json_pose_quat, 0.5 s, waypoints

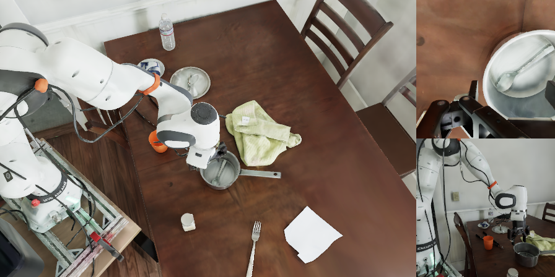R 411 -363 125, 0 -2 -100, 91 -41 1, 80. Camera 109 -629 1123, 34 30 -89, 64 -76 0
{"arm": {"position": [0.411, -0.363, 0.125], "rotation": [0.010, 0.838, 0.545, -0.005], "gripper": 0.080}}

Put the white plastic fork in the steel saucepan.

{"arm": {"position": [0.338, -0.560, 0.110], "rotation": [0.000, 0.948, 0.320, 0.000]}}
